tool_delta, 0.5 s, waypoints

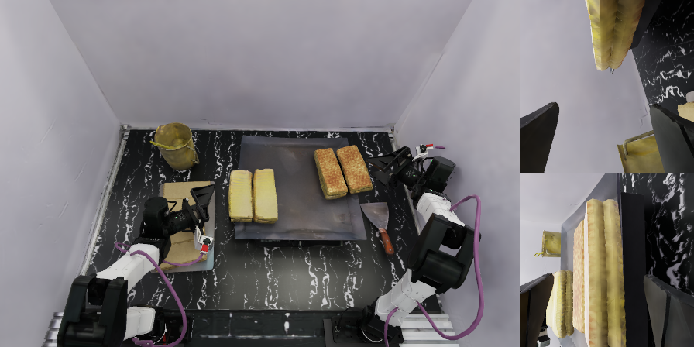R 401 816 550, -51 29 81, 48 88 -2, 87. L -133 826 432, 82 24 52, -26 97 -4, 87. Camera 985, 2 85 53, 100 -3 0

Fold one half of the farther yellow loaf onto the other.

R492519501501498503501 L500500500500500500501
